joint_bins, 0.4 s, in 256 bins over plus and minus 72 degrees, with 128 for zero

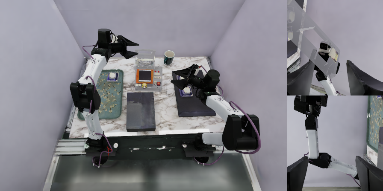R joints 0 77 41 36 -55 90, 335 -140 279, 56 83 -2, -2 -1 -100, 77. L joints -8 116 113 -19 51 -82, 501 85 337, 48 -84 -26, 27 -14 95, 52. Camera -111 45 851, 49 -1 -87, -1 -100 0

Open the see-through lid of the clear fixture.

128 128 128 127 128 127 222 134 135 144 115 133 129 145
